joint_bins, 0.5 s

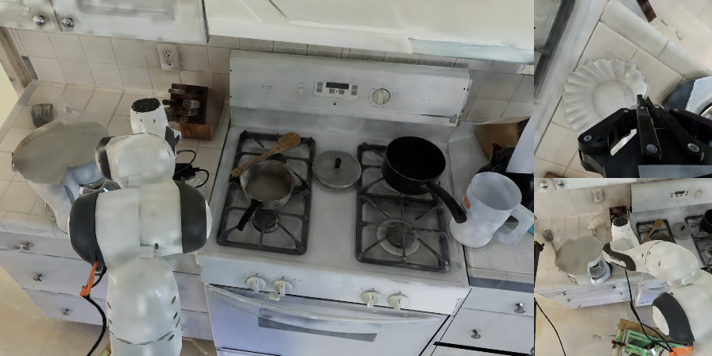R joints 26 22 14 -112 -6 132 -11, 468 387 81, -5 1 -100, -81 58 4, 3. Camera -83 -271 1201, 53 30 -79, 51 -86 1

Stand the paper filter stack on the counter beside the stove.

128 128 128 127 127 130 129 0
